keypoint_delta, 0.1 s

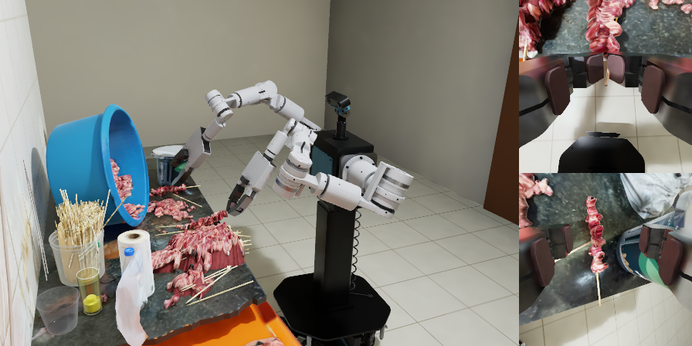R -407 758 2057, -59 72 36, -16 -54 82, 101. L -124 824 1758, -55 82 -16, -33 -3 94, 14. Base. Head 0 26. Camera 1640, 0 34 94, 100 0 0

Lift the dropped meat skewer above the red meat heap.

R500500500499498504501503496 L498489501503500497500500505 B500500500
